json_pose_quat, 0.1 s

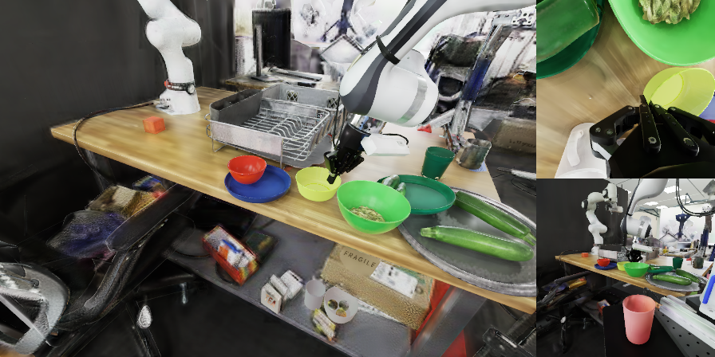R 647 75 30, 18 22 -96, 0 98 22, 4. Camera 191 520 412, 75 -40 -53, -45 -89 3
{"arm": {"position": [0.647, 0.075, 0.030], "rotation": [0.090, 0.012, 0.990, 0.110], "gripper": 0.004}}

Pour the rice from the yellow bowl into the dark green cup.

{"arm": {"position": [0.648, 0.075, 0.029], "rotation": [0.094, 0.011, 0.989, 0.110], "gripper": 0.000}}
